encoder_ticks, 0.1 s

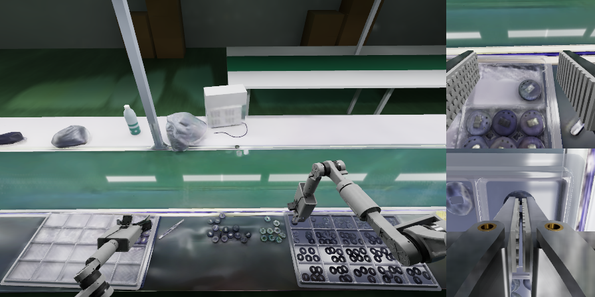R joints -65 92 93 -60 16 81 -80, 530 -305 26, 1 0 -100, 100 -1 1, 2. L joints 93 109 -76 -80 45 31 -54, 490 340 99, 79 -2 -61, -2 -100 0, 59. Torso joints 334. Base. Camera 59 1 875, 74 1 -68, 1 -100 0
1303,3092,3106,1362,2227,2969,1138,2,3102,3293,1188,1142,2555,2400,1429,59,334,0,0,2048

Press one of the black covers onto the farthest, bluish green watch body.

1295,3083,3106,1333,2234,2991,1138,35,3102,3293,1188,1142,2555,2400,1429,62,334,0,0,2048
